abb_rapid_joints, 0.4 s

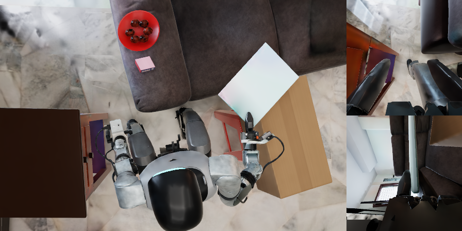R joints 39 -2 -41 14 92 42 42, 100 -322 784, 95 -26 -15, -16 -2 -99, 8. L joints -10 10 7 81 6 -17 -1, 181 193 547, 53 6 -85, -4 -99 -9, 78. Camera 204 -1 1898, -3 -4 -100, -26 -97 5
T_ROB_R: MoveAbsJ [38.8,-2.3,-40.6,14.0,91.8,42.2,41.7], vmax, fine, tool0;
T_ROB_R: g_MoveTo 8.0;
T_ROB_L: MoveAbsJ [-9.8,9.9,7.1,80.6,6.3,-16.9,-1.4], vmax, fine, tool0;
T_ROB_L: g_MoveTo 78.0;

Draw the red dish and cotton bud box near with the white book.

T_ROB_R: MoveAbsJ [37.9,-1.5,-43.4,12.4,91.9,43.3,43.4], vmax, fine, tool0;
T_ROB_R: g_MoveTo 0.0;
